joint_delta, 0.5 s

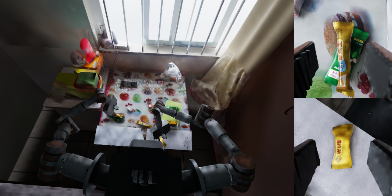R joints -32 90 21 -67 69 112 -139, 279 -112 80, -34 -23 -91, -56 83 0, 49. L joints -121 -61 132 -102 -53 92 39, 479 284 96, -3 -26 -96, -99 13 -1, 44. Camera -93 -3 1249, 53 2 -85, 6 -100 1

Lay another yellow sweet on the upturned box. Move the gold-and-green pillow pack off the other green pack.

R497499497505499493500498 L510511496503499493513501
